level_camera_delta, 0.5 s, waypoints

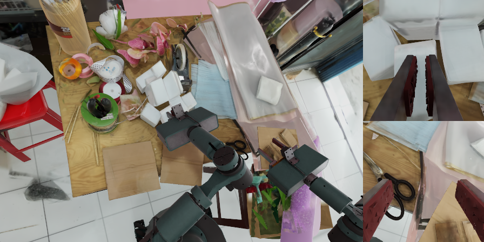R 435 610 111, -34 64 69, 83 -14 54, 53. L 119 634 206, -26 78 56, 89 -4 46, 6. Camera 721, 22 94 28, 97 -23 0

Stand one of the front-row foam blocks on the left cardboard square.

R503503499500500499501 L518471461502500496552
